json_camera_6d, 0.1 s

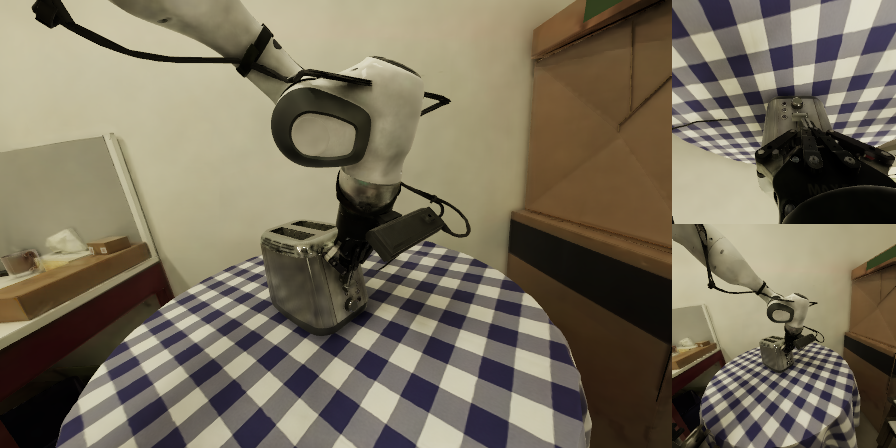R 18 104 460, -15 84 53, -74 26 -62, 0. Camera 336, -14 -95 -27
{"arm": {"position": [0.018, 0.104, 0.460], "rotation": [0.657, 0.483, -0.579, -0.740, 0.262, -0.620], "gripper": 0.000}}

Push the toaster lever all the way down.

{"arm": {"position": [0.030, 0.133, 0.473], "rotation": [0.670, 0.456, -0.586, -0.733, 0.282, -0.619], "gripper": 0.000}}
